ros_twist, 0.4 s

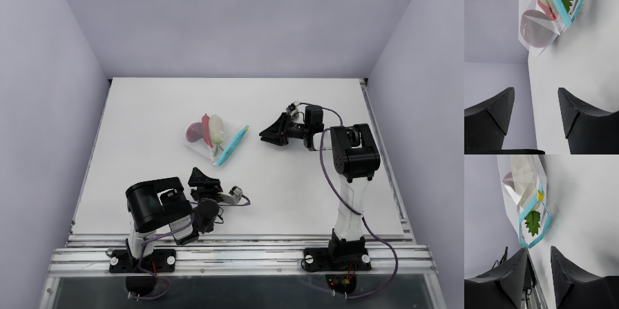R 439 -97 62, 34 90 -27, 0 -29 -96, 29. L 265 134 76, 99 -5 -13, -13 -21 -97, 54. Camera -170 29 967, 50 -1 -86, -1 -100 0

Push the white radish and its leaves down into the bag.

right_twist: {linear: {x: -0.088, y: 0.019, z: 0.000}, angular: {x: -0.28, y: -0.62, z: -0.08}}
right_gripper: {position: 0.030}
left_twist: {linear: {x: -0.022, y: 0.024, z: 0.015}, angular: {x: 0.03, y: -0.01, z: 0.02}}
left_gripper: {position: 0.054}
